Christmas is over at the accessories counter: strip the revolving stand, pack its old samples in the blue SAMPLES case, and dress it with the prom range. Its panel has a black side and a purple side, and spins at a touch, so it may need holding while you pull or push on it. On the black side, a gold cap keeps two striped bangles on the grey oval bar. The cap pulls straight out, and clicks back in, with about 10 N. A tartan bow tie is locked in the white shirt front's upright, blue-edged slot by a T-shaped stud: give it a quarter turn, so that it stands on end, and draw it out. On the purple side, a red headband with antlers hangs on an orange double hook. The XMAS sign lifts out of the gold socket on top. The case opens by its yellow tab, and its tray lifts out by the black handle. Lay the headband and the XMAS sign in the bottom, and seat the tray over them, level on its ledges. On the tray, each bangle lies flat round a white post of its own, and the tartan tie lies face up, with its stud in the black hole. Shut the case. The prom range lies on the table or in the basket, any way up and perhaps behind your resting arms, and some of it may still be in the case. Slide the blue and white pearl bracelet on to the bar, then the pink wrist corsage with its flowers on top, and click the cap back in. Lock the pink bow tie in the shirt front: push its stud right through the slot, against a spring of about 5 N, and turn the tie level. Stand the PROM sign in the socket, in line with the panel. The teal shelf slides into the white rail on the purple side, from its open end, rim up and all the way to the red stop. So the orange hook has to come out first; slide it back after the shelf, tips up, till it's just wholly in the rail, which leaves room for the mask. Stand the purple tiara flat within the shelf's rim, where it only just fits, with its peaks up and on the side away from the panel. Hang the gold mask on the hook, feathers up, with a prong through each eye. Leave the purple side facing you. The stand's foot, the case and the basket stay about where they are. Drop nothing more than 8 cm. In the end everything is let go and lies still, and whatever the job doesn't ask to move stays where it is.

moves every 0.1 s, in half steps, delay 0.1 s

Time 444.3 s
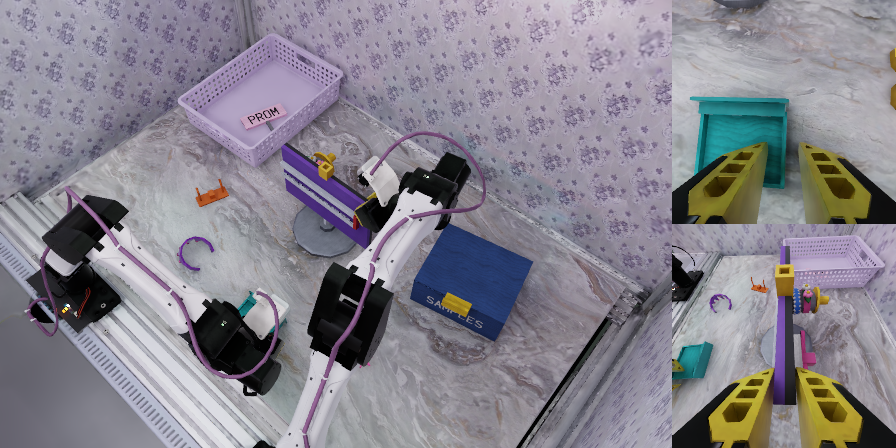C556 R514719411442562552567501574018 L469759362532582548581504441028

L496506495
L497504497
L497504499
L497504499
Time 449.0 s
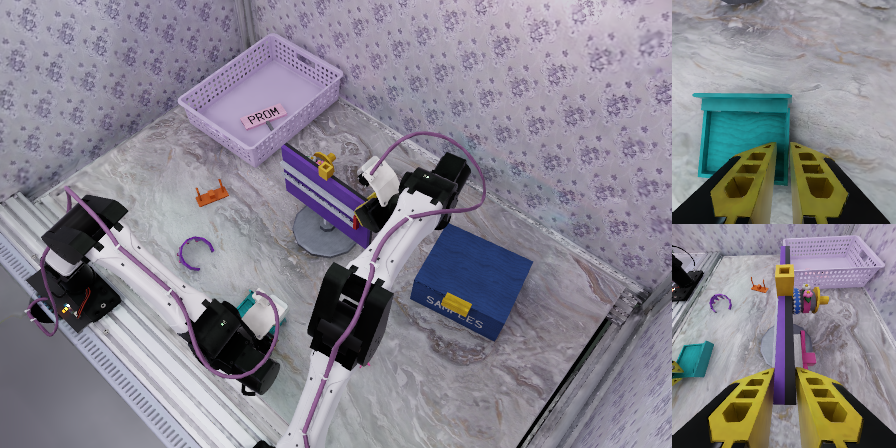C556 R514719411442562552567501574018 L468759362530582548580506440007

L502502489
L502502489
L502502489
L499480492
L493456494498500501497
L499446492497500499497
L503434490497500497497
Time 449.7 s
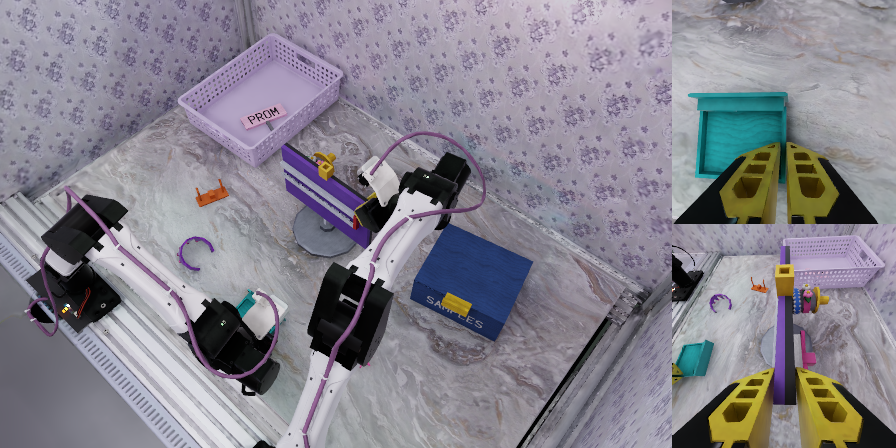C556 R514719411442562552567501574018 L468759362530583548580506440003

L503436492498500494497
L506440498501500491497
L504444500503500490497
L507442502505500490497
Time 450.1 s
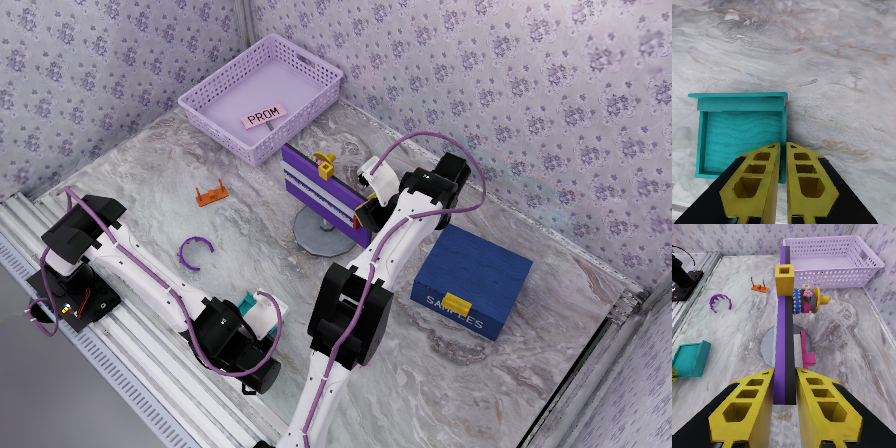C556 R514719411442562552567501574018 L467758360527585545579506440003

L507442502505500490497
L507442502504500488497
L510446503504500488497
L508460505505498490497
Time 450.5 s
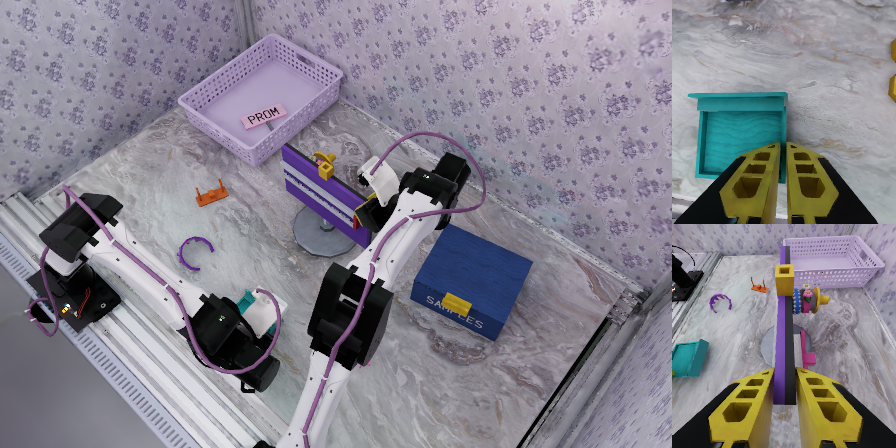C556 R514719411442562552567501574018 L467755360528585545580505440003

L507480506504498494497
L502498506
L499504503
L501504502
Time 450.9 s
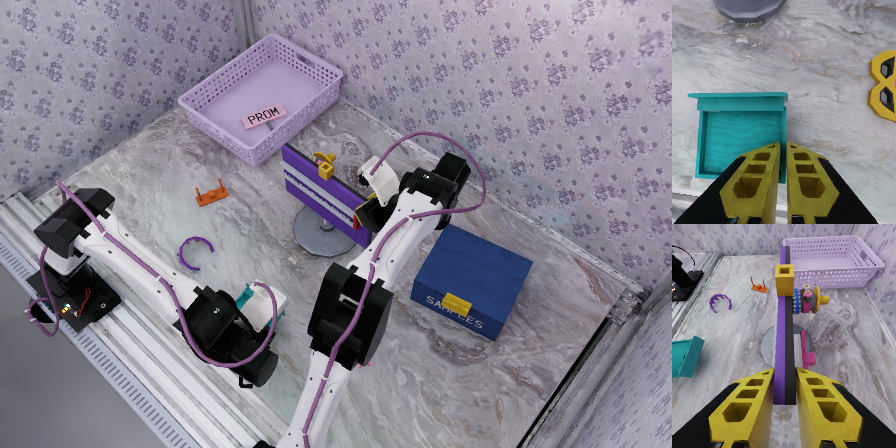C556 R514719411442562552567501574018 L468750361531583546580503440003

L500506500
L499506498
L499506498
L499506498
L499506498
L499506498
L499506498
L499506498
L499506498
L499506498
L500506500
L500506500
L500504500
L504498522500508500497
L506492545498516501497
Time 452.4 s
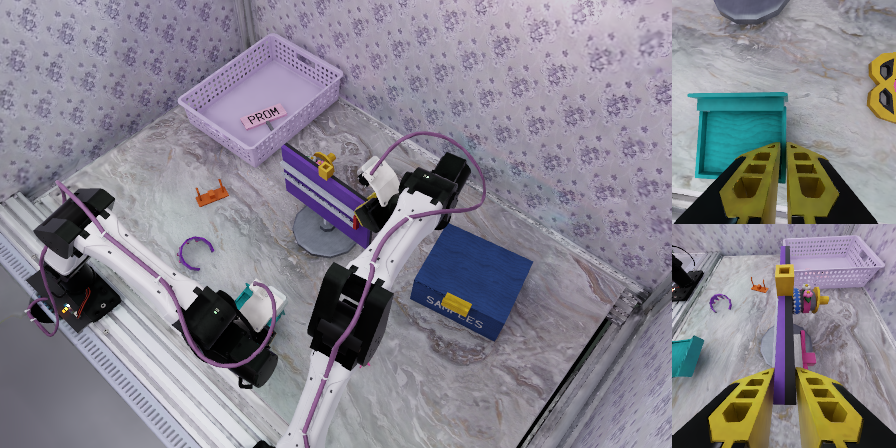C556 R514719411442562552567501574018 L468750361531583546580503440003

L497478589499518503497
L498452623496514500497
L499436637492514497497
L496438636490516497497
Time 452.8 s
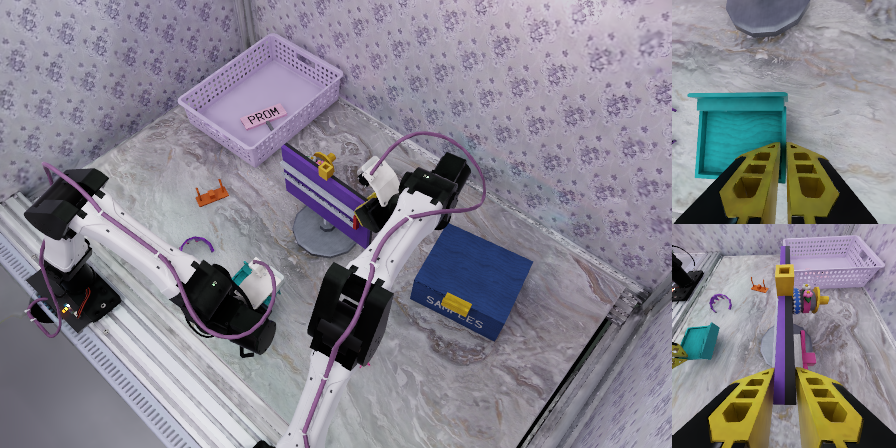C556 R514719411442562552567501574018 L465748380529583547578508438003

L492450629492520501497
L491456628492522501497
L490458626492524501497
L492454625491524499497
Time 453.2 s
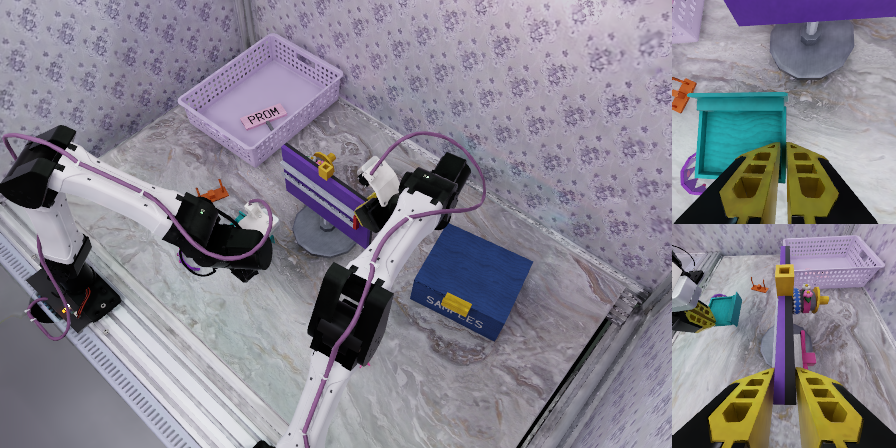C556 R514719411442562552567501574018 L461742401527585546577509437003

L495452626492522497497
L496452625492522495497
L495454622493516494497
L497452615495514491497
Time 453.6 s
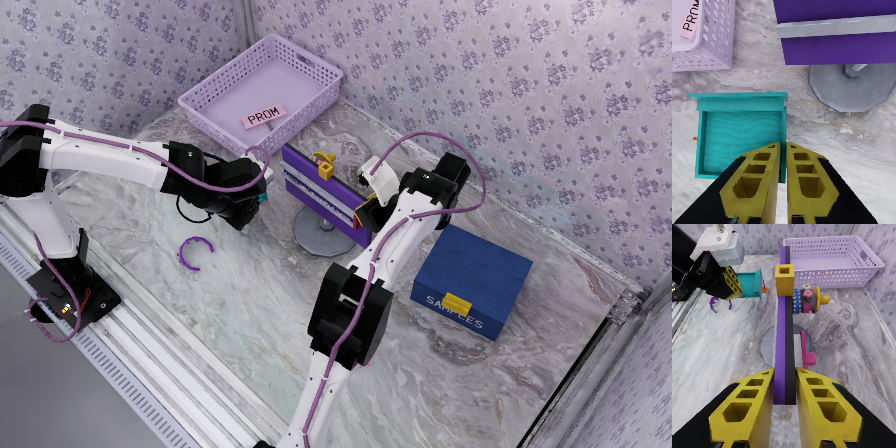C556 R514719411442562552567501574018 L455738428522588542577511437003

L520446587497512486497
L541440563500510483497
L555454520500514483497
L555476492498516488497
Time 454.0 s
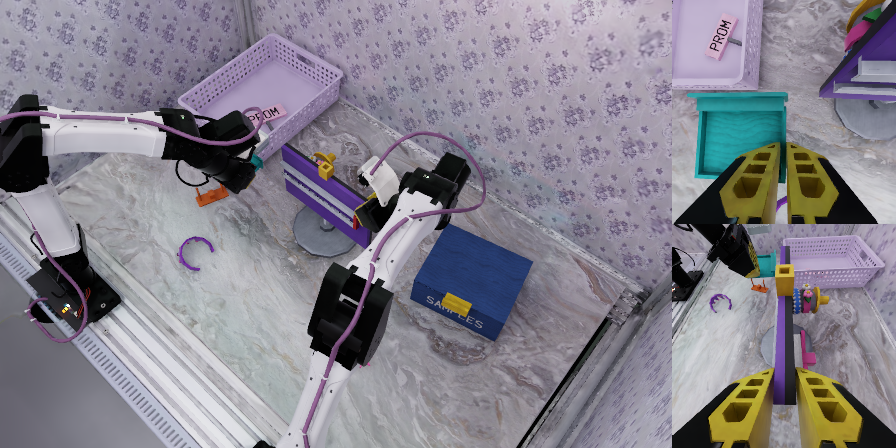C556 R514719411442562552567501574018 L455732440524587543578509438003

L540494482495514493497
L534492487495512493497
L529486491496510491497
L526484496496510491497
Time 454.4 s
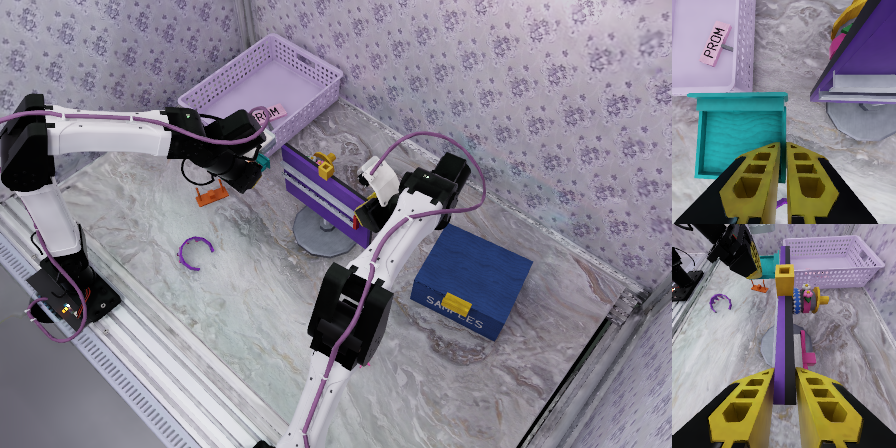C556 R514719411442562552567501574018 L457732439525587542577509436003

L526484494496508491497
L526484494496508491497
L523486498497508493497
L516494498498506494497
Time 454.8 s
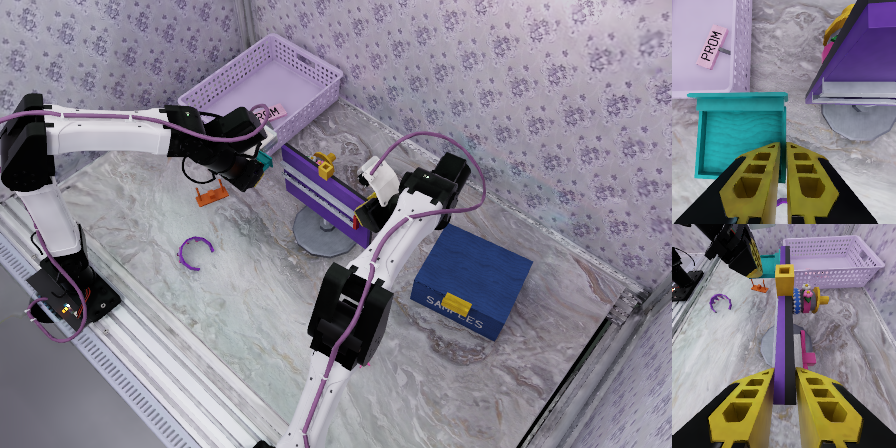C556 R514719411442562552567501574018 L460730439529587540575506435003

L511498500
L505500502
L506498504
L506498504
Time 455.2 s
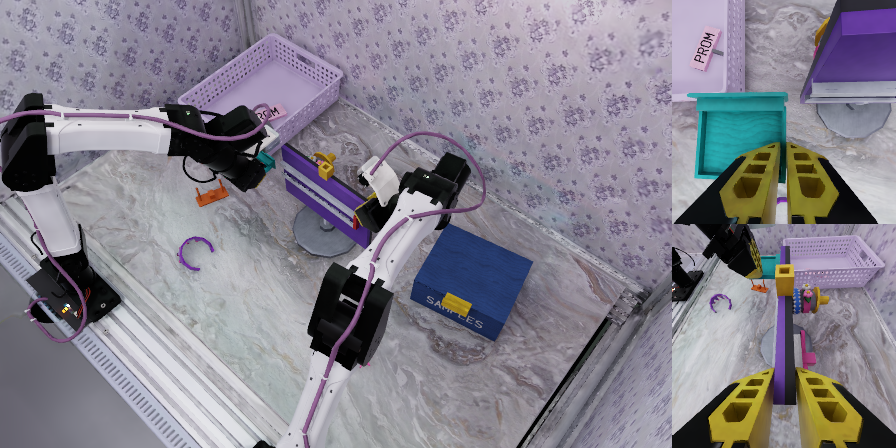C556 R514719411442562552567501574018 L460730438530587539574505433003

L503498503
hold
hold
hold
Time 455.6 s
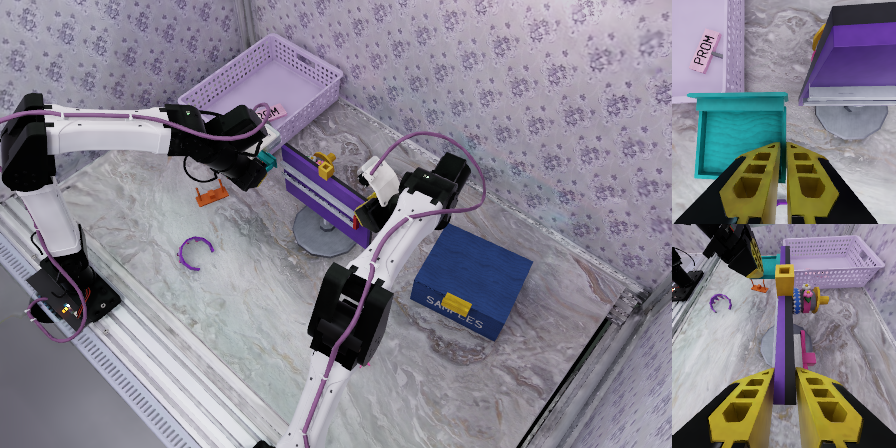C556 R514719411442562552567501574018 L461730439531587539574504433003

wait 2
L504502494
L508502488501496502497
L515502484
L523500481
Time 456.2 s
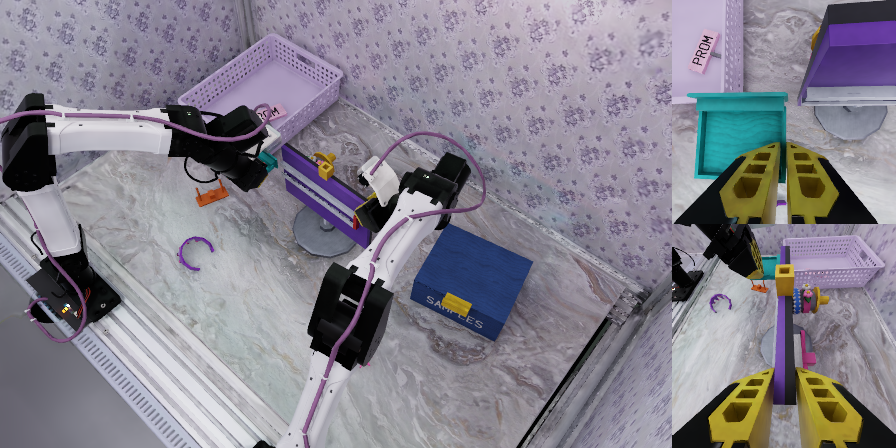C556 R514719411442562552567501574018 L462731438531587539573504432003

L521494483502496499497
L517492487
L513492489
L511492489
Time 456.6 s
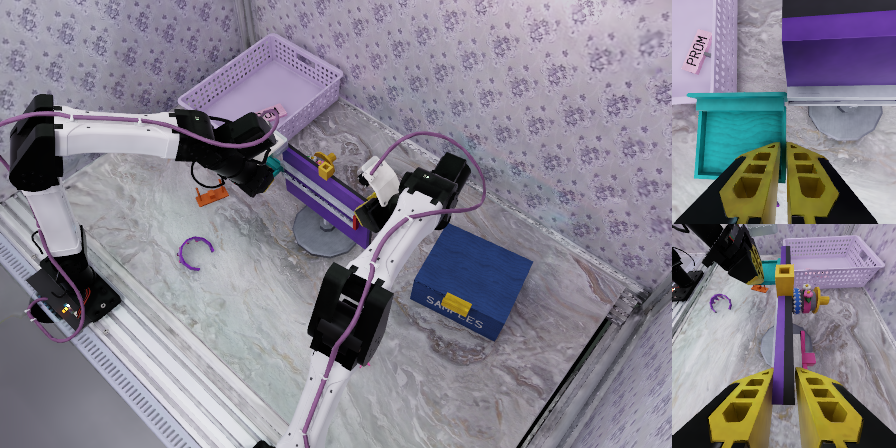C556 R514719411442562552567501574018 L464731436530587540574505433003

L511492489
L511492489
L511492489
L509492490
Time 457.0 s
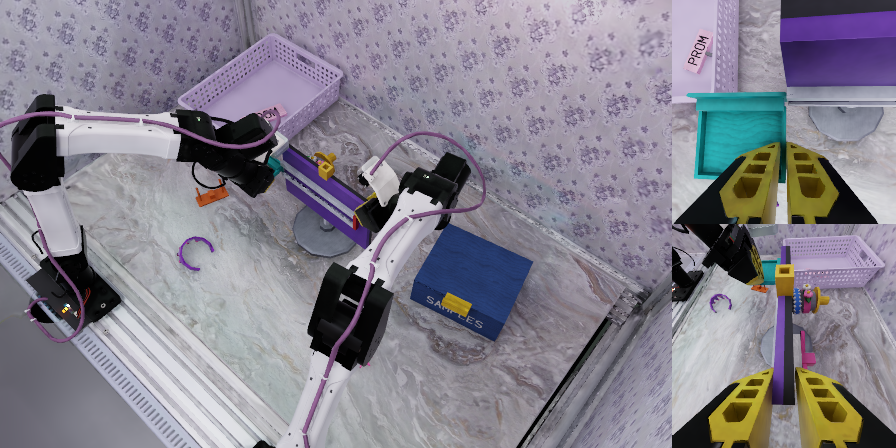C556 R514719411442562552567501574018 L465731436529587540574506433003

L509494490
L510492492
L510494494
L510494494
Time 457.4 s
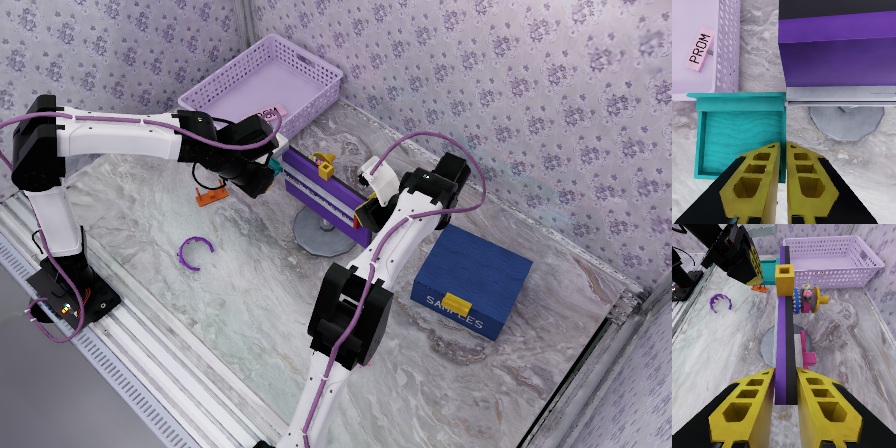C556 R514719411442562552567501574018 L464731435528587541575506434003

L509494495
L509494496
L509494496
L509494496
L498494507498504494497
L487494516495506493497
L476496522495504493497
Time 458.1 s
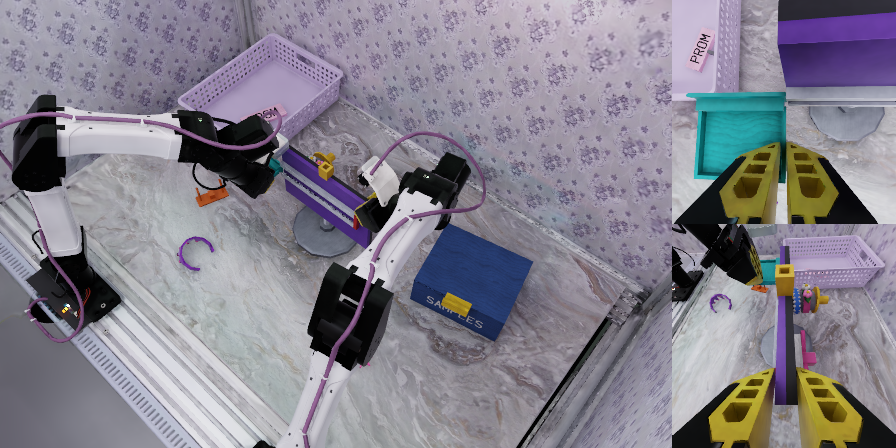C556 R514719411442562552567501574018 L465731435528587541575506434003

L468496527495502493497
L470498516
L477500507
L482504505
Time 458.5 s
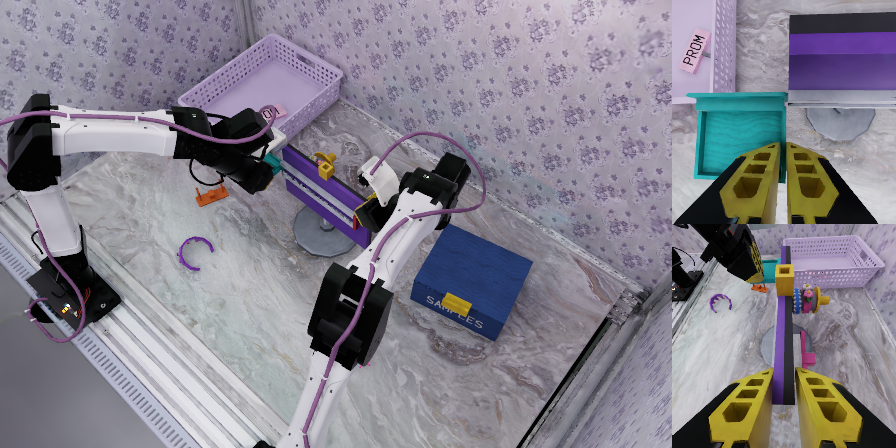C556 R514719411442562552567501574018 L465730436533587538574501433003

L484504504
L485504506
L485504506
L483504506
L483502506
L485504506
L485504506
L485504506
L485504506
L485504506
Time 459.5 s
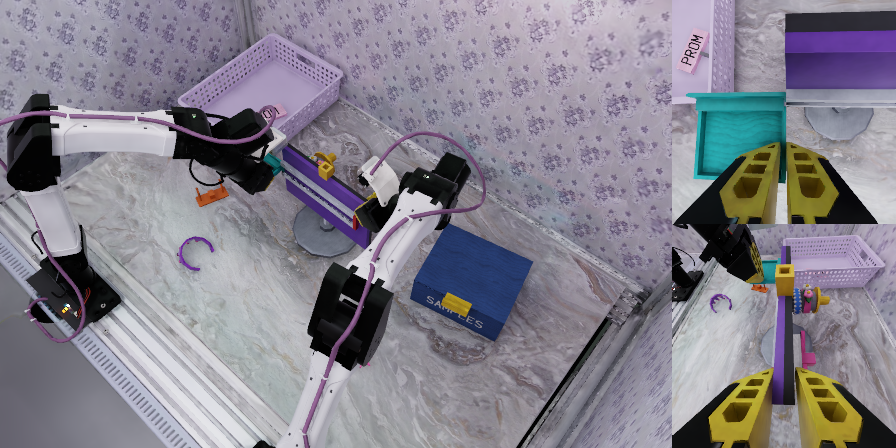C556 R514719411442562552567501574018 L465730436533587537574501432003

L485504506
L485504506
L488504502
L490504502
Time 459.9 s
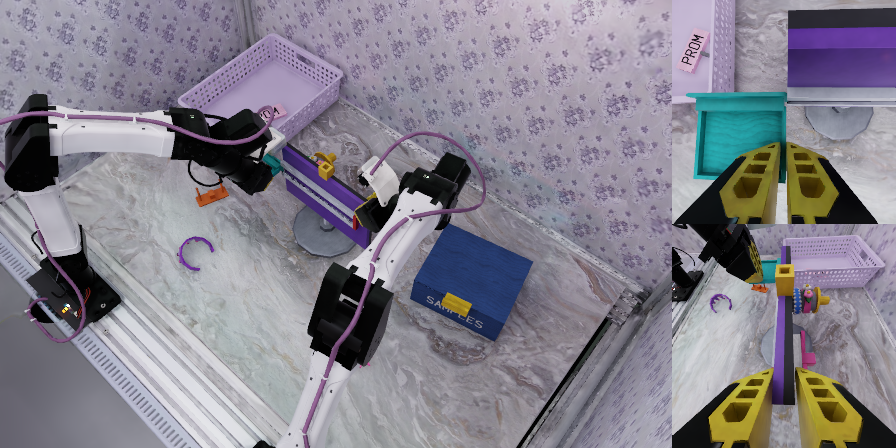C556 R514719411442562552567501574018 L464730436534586537574500432003

L491504504
L493502503
L493502503
L493502503
L493502503
L493502503
L494500502
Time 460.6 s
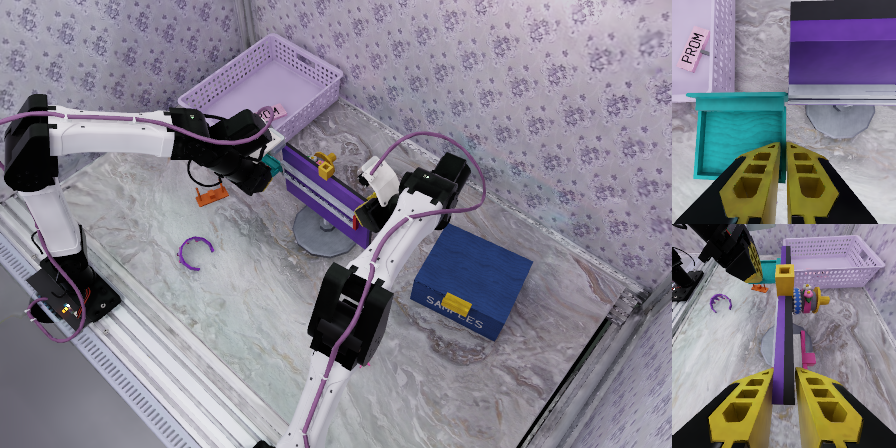C556 R514719411442562552567501574018 L464730435533587537574501432003

L497500503
L497500503
hold
hold
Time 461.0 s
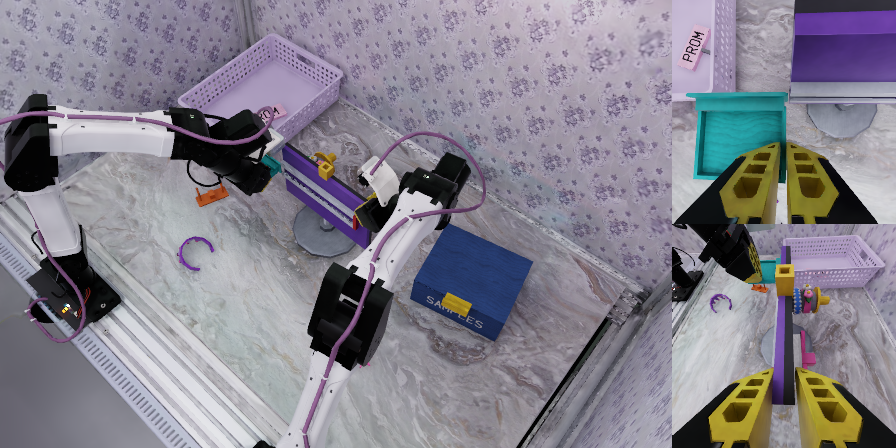C556 R514719411442562552567501574018 L463730436532587537574501433003

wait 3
L502498506500502500497
L502498510499504498497
L503498507
L505498502
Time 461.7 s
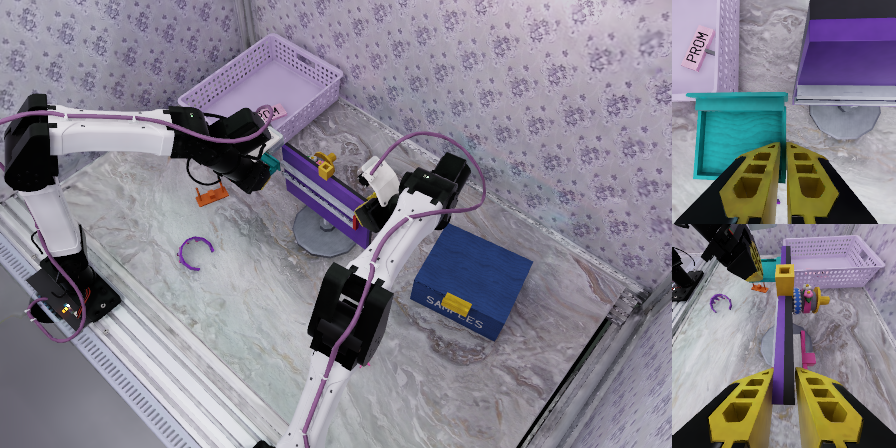C556 R514719411442562552567501574018 L462730438531587538575502434003

L509498495499506498497
L510498494499506498497
L510498494499506498497
L510498494
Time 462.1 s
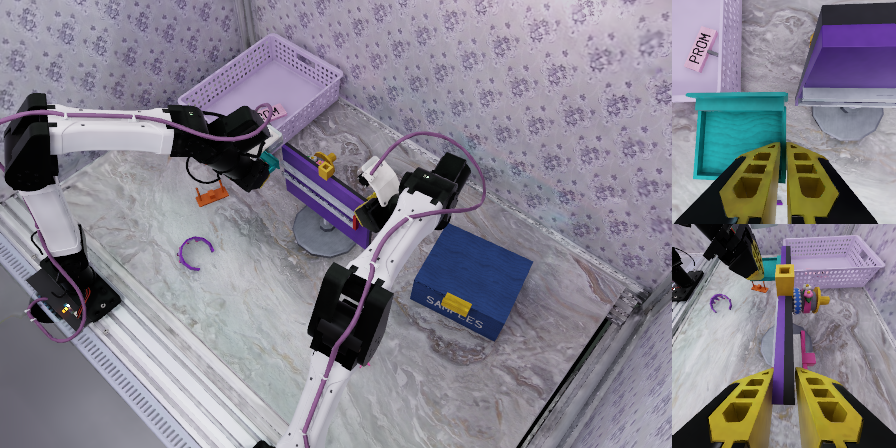C556 R514719411442562552567501574018 L462730438531587538575503433003

L509498495
L509498495
L509498495
L507498497
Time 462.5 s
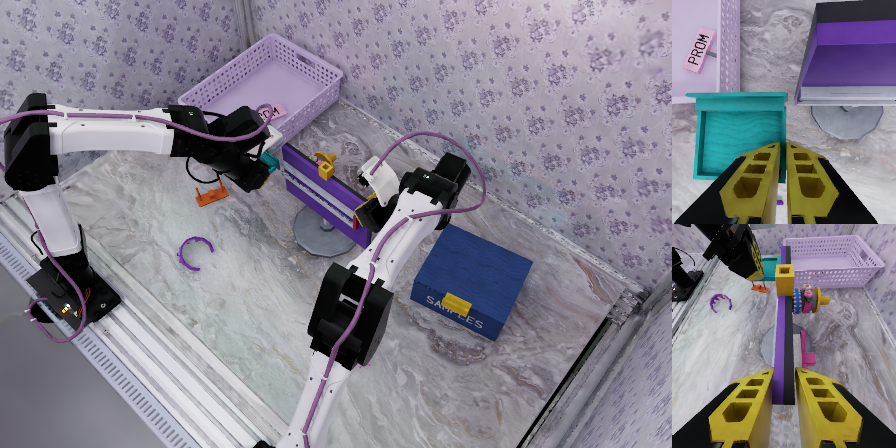C556 R514719411442562552567501574018 L462730437532587537573503432003

L506498500
L506498500
L504498500
hold
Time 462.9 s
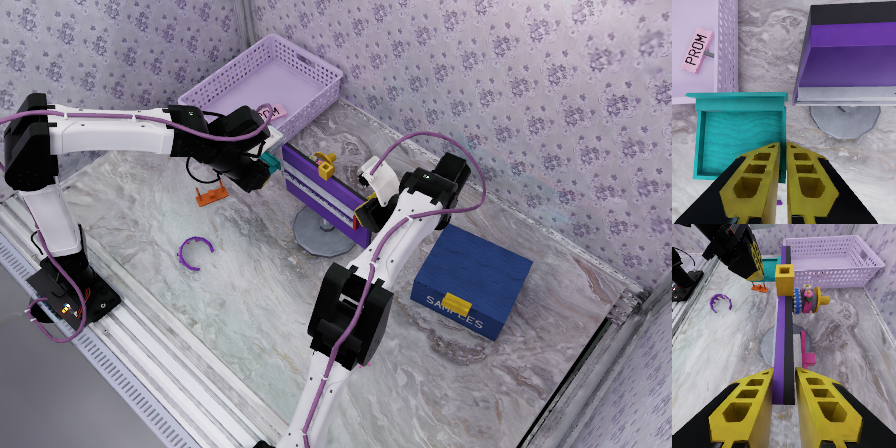C556 R514719411442562552567501574018 L463730437532587537573502432003

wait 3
L505498496
L507498491
L511496489
L514496486
L515496488
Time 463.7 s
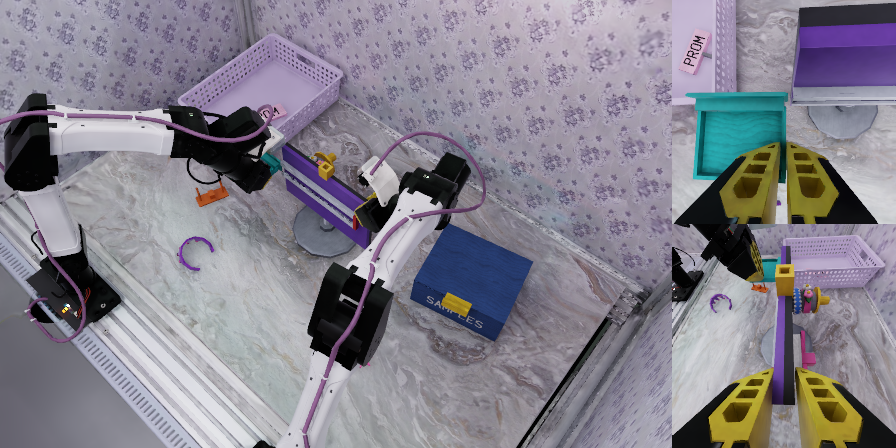C556 R514719411442562552567501574018 L464730436533587537572501431003

L514498491
L514502491
L517502489
L518502491
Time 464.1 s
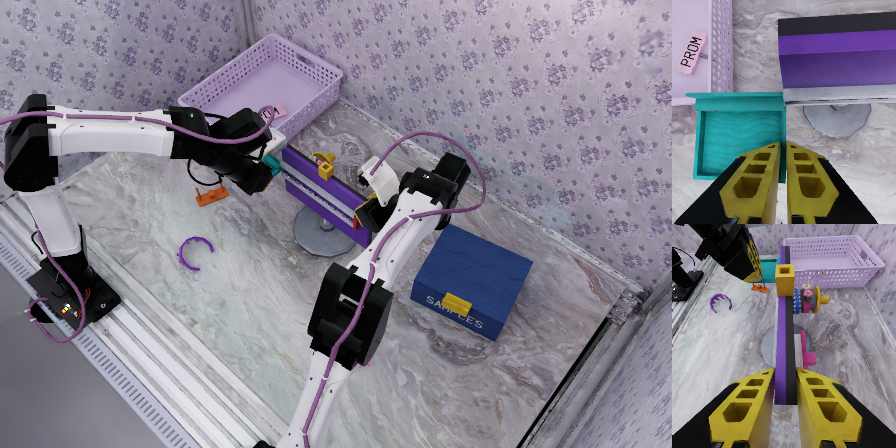C556 R514719411442562552567501574018 L465729434534587536572501431003

L516502496
L500500500500500500497
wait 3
L505502496500496500497
L506502493499492498497
L512502491499492498497
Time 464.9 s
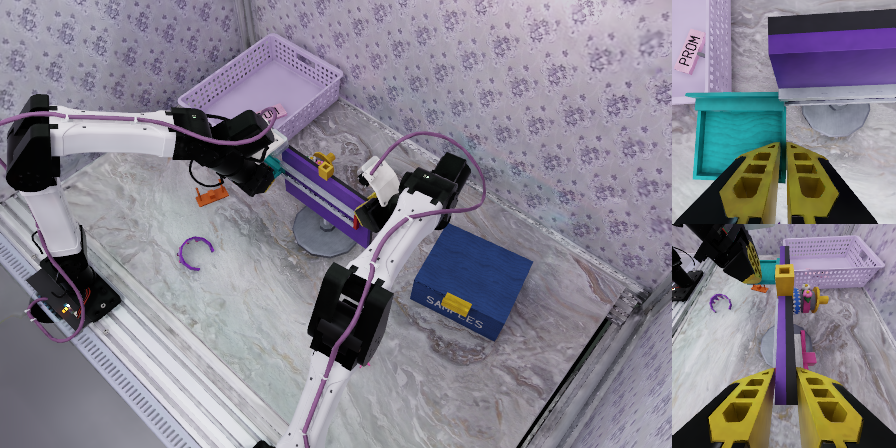C556 R514719411442562552567501574018 L465729434533587536573501431003

L517502487500492500497
L515502488
L518502487
L520502484
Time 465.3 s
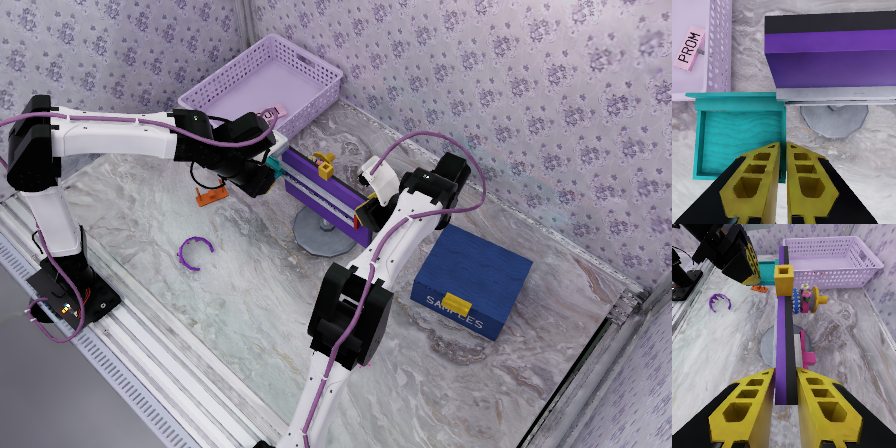C556 R514719411442562553567500574018 L466730433533587537574500433003

L520500486
L520502486
L521502488
L517502489
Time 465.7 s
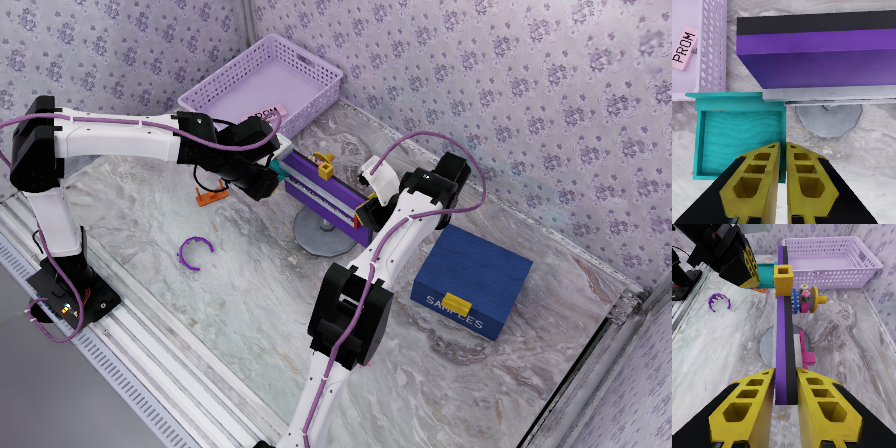C556 R514719411442562553567500574018 L468730431534587536574500432003

L517502489
L517502489
L517502489
L517502489
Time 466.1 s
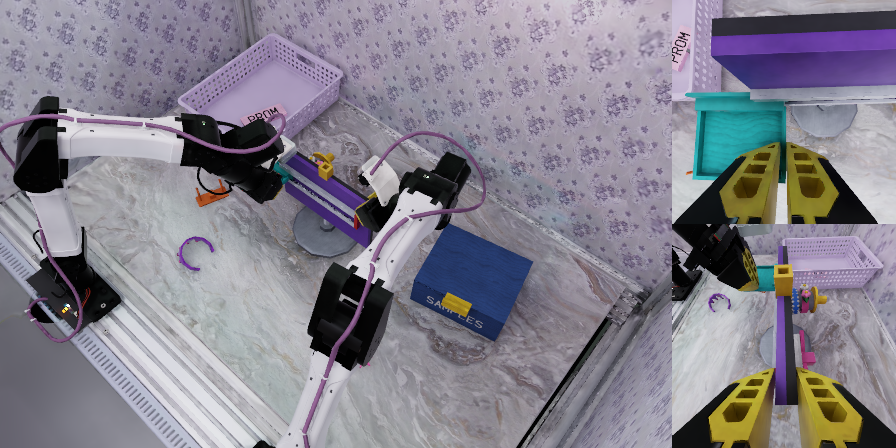C556 R514719411442562553567500574018 L470730430534587536574499432003

L517502489
L515502490
L517502489
L517502489503498501497
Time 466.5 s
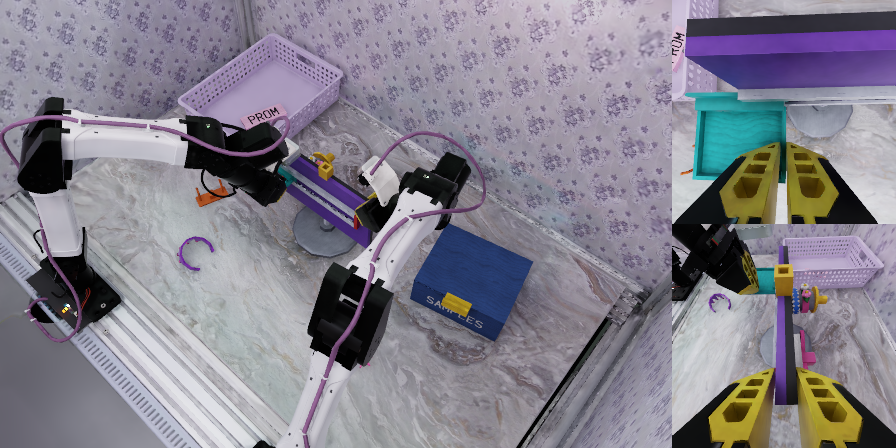C556 R514719411442562552567500574018 L472730428534587536574499432003

L517502489
L512502493
L512502493
L510502494
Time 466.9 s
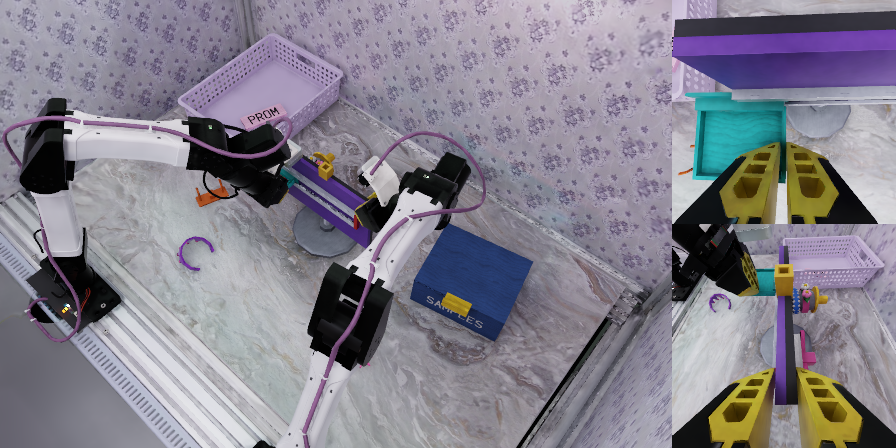C556 R514719411442562552567500574018 L473730427534587536574500432003

L510502494
L510500494
L507500497
L502502499
L499502503
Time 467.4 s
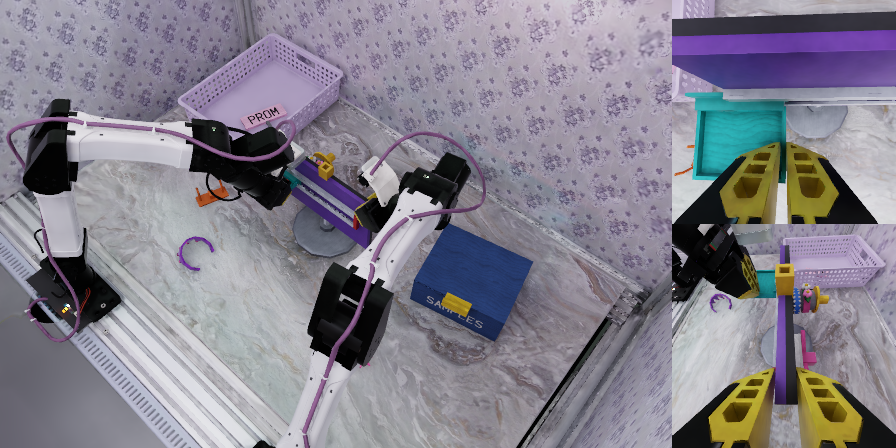C556 R514719410442562552567501574018 L474730426534587537574500432003

hold
hold
hold
L499500503501498502525
L499500503501498502525
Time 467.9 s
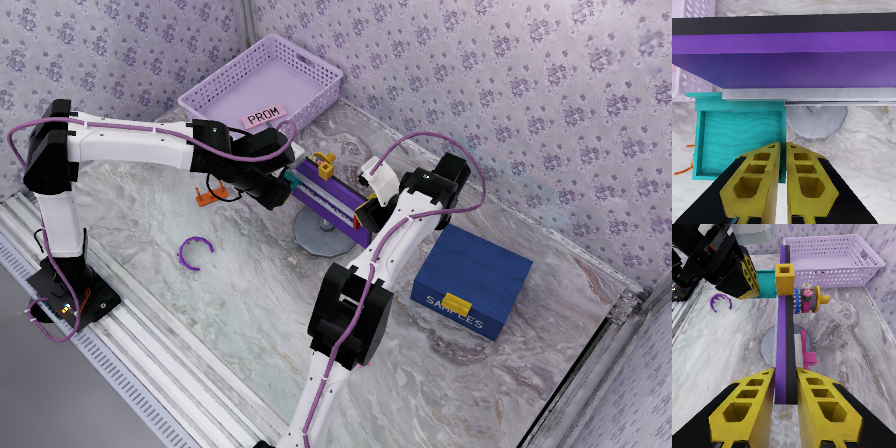C556 R514719410442562552567501574018 L474729426534587537574500433007

L497504503501498502518
L490514502
L488518502498500507500
L489516500498500507500
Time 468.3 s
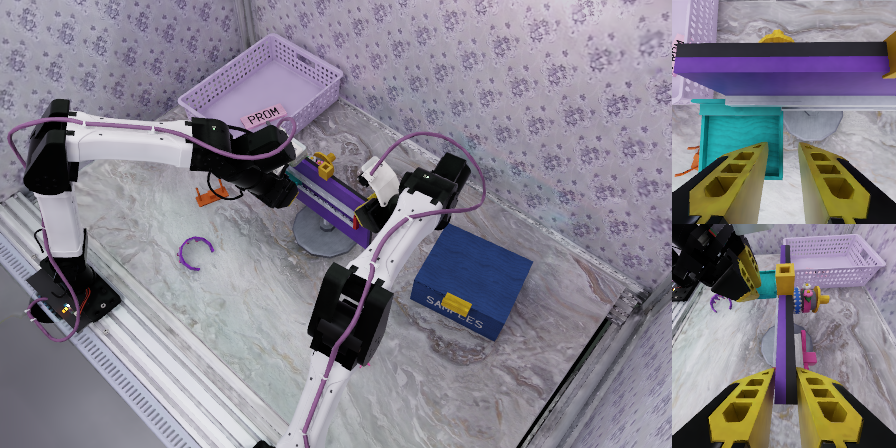C556 R514719410442562552567501574018 L476727426535585538574499433027

L478522500498498511500
L467524498497496514500
L484486487503508507500
L506450476508520499500
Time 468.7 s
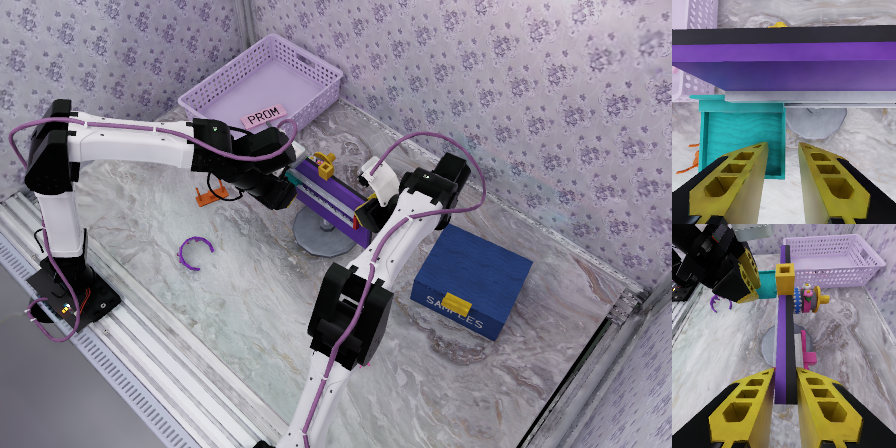C556 R514719410442562552567501574018 L474729426533587538575501433027

L506416487521546488500
L498388501534570476500
L459386539549586471500
L432396569558596467500
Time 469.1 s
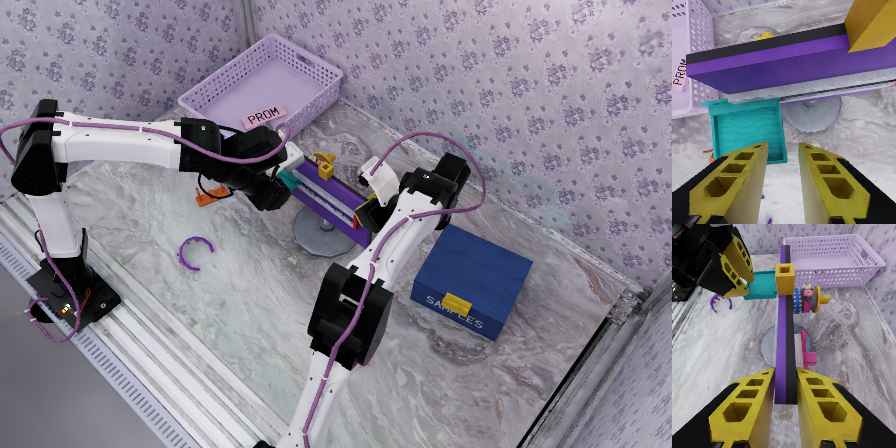C556 R514719410442562552567501574018 L472723425540583538560507420027

L429412595573594468500
L447416597586594467500
L479420579600592470500
L499420565611588471500
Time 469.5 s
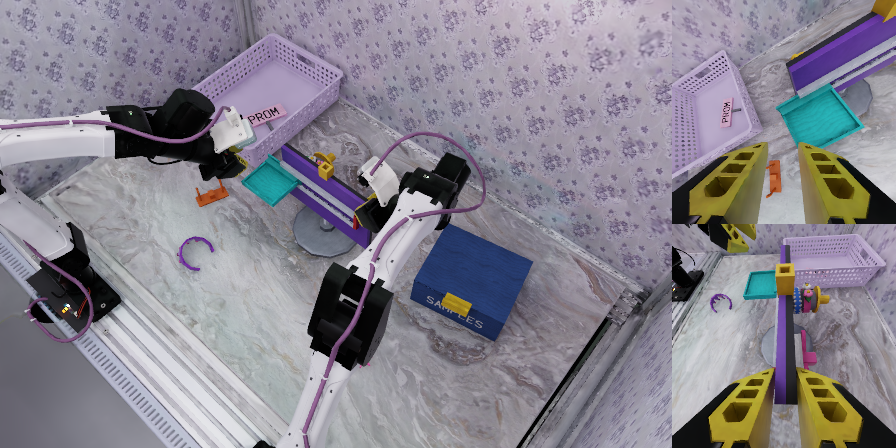C556 R514719410442562552567501574018 L452717444562566542528531409027

L521424543622580471500
L529424532630572470500
L542434510634566470500
L548442497635560472500
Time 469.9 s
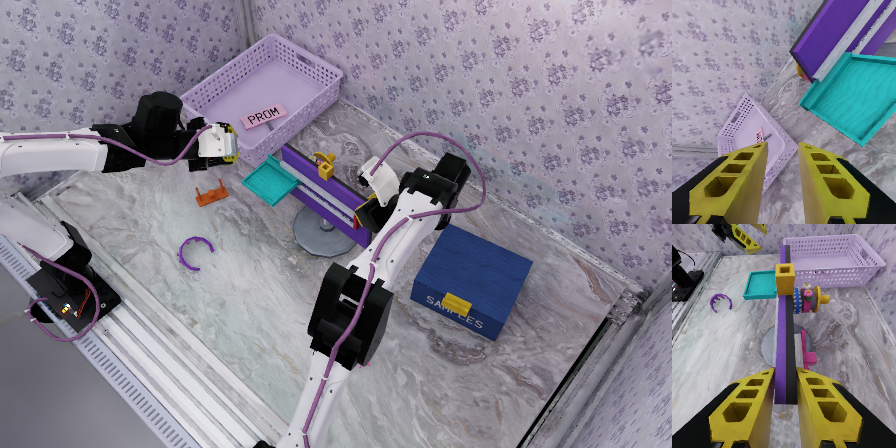C556 R514719410442562552567501574018 L451720451576547545505565424027

L548474490622554477500
L543498488609548484500
L532496490591540485500
L527484492577536483500
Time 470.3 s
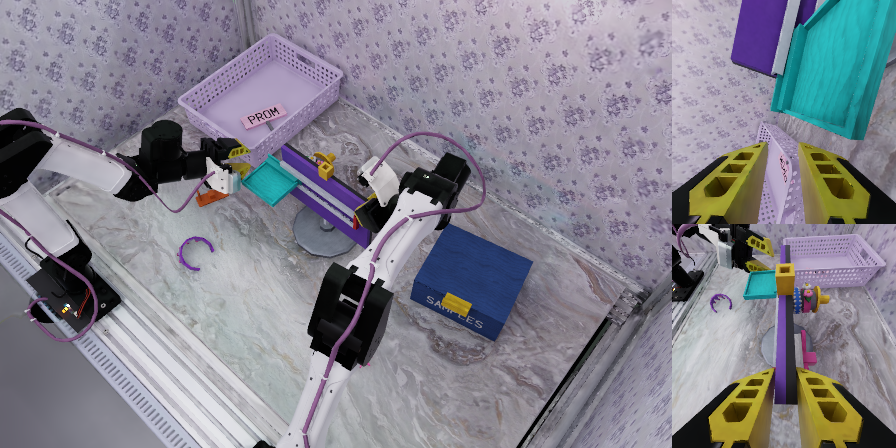C556 R514719410442562552567501574018 L457734451587529540487592462027

L521468492561528481500
L517468494547524484500
L511462489535518485500
L505460490527514486500
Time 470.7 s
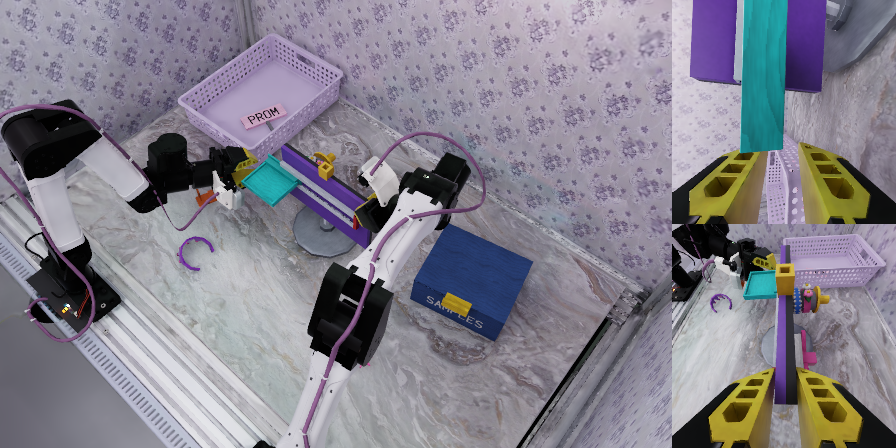C556 R514719410442562552567501574018 L459737451590522537486597479027

L502458489521512488472
L502464489517512489472
L500470489514510491490
L500470489514510491500
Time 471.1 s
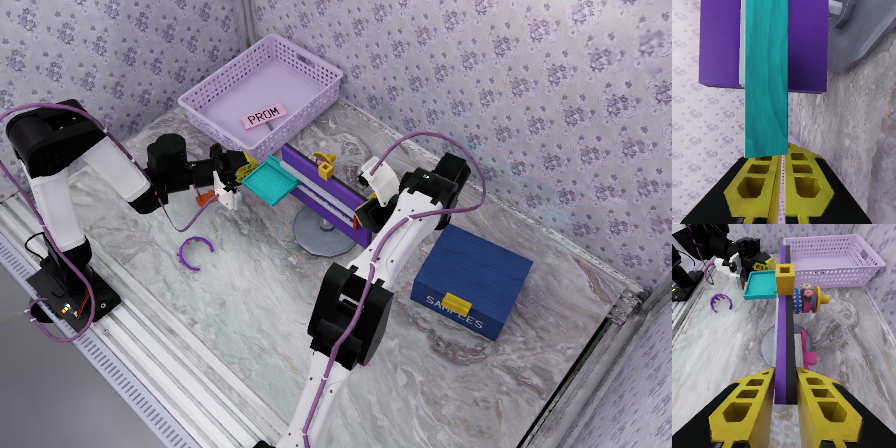C556 R514719410442562552567501574018 L459735451591518537487598484000

L500474489510508492500
L502480493508506493500
L511484489505502496500
L518490487503496497500
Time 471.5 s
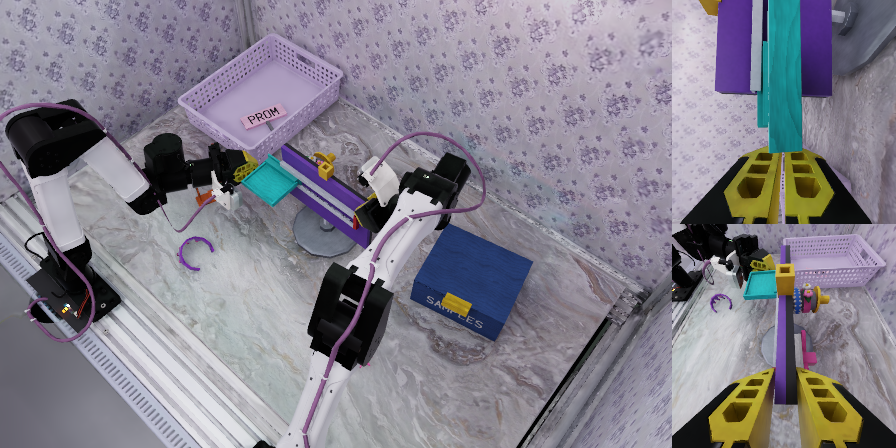C556 R514719410442562552567501574018 L460733450593513534490599488000

L528496479
L537498473
L538500477498492501500
L539500479498492501500
